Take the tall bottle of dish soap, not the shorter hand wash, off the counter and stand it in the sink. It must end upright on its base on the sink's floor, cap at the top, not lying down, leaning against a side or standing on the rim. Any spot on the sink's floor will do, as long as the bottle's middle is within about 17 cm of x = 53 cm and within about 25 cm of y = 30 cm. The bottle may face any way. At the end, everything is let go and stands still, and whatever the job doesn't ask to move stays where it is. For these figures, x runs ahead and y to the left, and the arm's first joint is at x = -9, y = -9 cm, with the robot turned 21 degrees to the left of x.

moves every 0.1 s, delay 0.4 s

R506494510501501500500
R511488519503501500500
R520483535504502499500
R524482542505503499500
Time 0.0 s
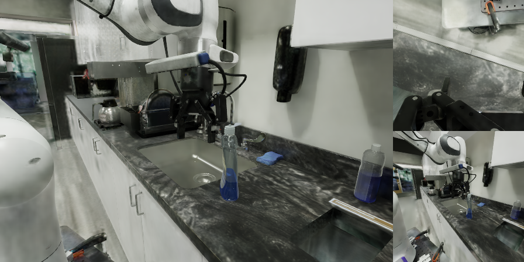C516 R502539372498598480422510562088e410451313

R527485547506504499500
R527488546506504500500
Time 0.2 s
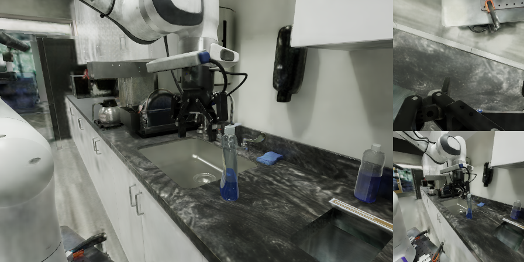C516 R503539372498598481423510563088e410451314

R528493546505503500500
R528495548505503500500
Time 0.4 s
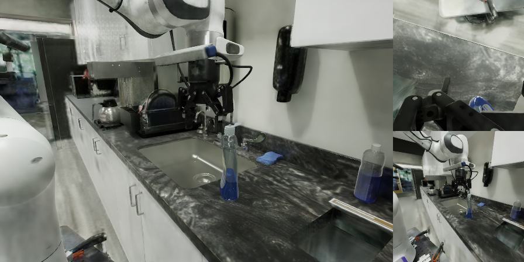C516 R508534381499599485424509564088e415449318

R525499543505503499500
R521500536505502499500
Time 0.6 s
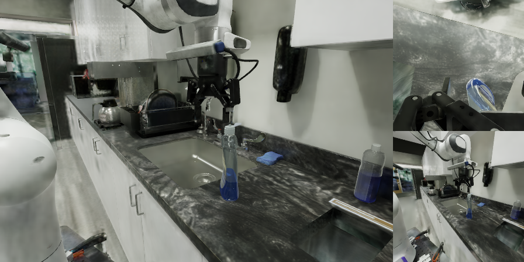C516 R514532391499599490426506567088e421447324

R513500523503502499500
R510500517
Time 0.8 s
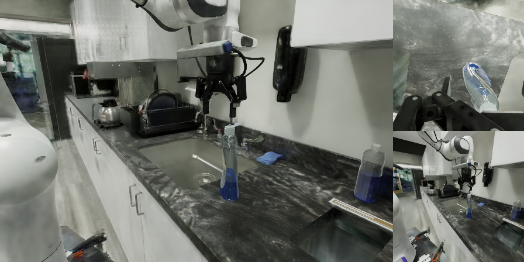C516 R518530398499600493427504568088e425447329

R504500508
R501500504
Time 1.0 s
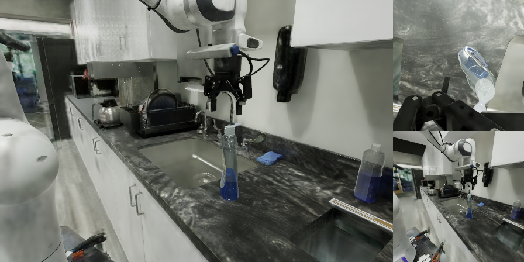C516 R524531410500600497429502570088e432447336

hold
hold
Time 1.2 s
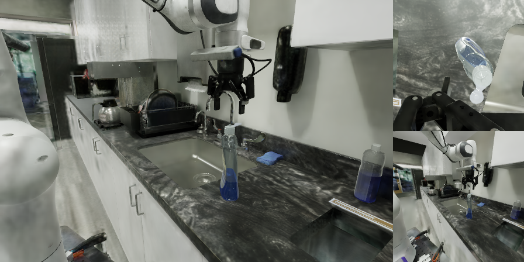C516 R527531414500600499430501571088e434447339

R501520502502500501500
R503540505
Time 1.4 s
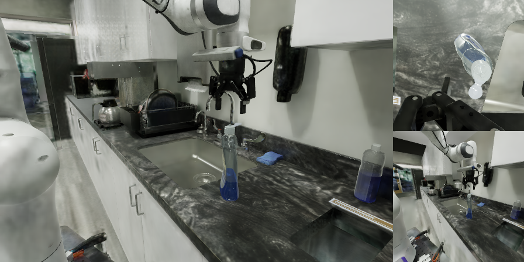C516 R528531415500600499430501571088e435447341

R505552505
R504546504
R500527502
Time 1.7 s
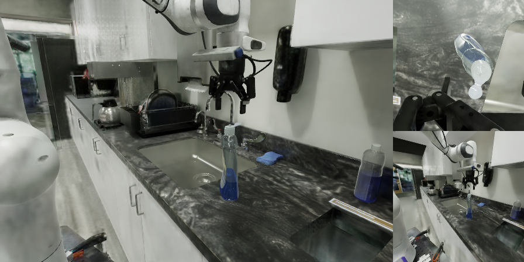C516 R528532416500600499430501571088e436448341

R500518501
R501507501
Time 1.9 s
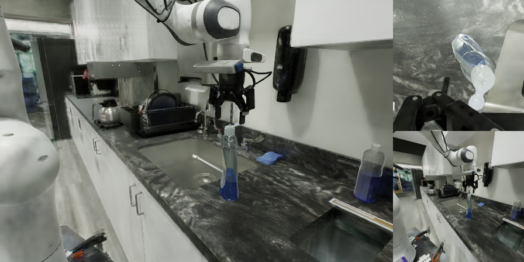C516 R528542416499600500430499571088e437448342

R501503501
hold
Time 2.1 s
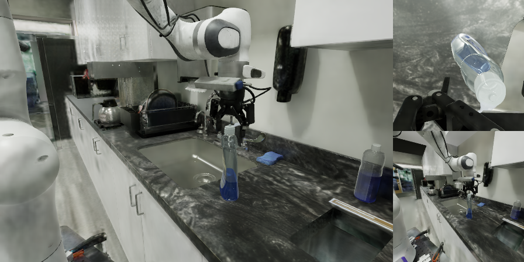C516 R529550417499600500430500571088e439449345

hold
hold
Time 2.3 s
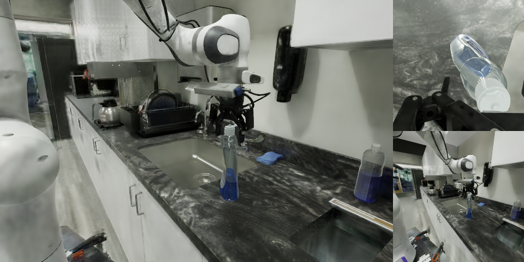C516 R528553417499600500430500571088e440449345

R500499500501500500460
R500499500501500500460
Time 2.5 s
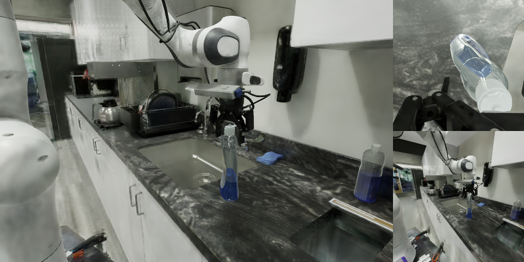C516 R529554417499600500430500571088e440449346

R500499499500500500460
R500500500500500500460
R500500500500500500460
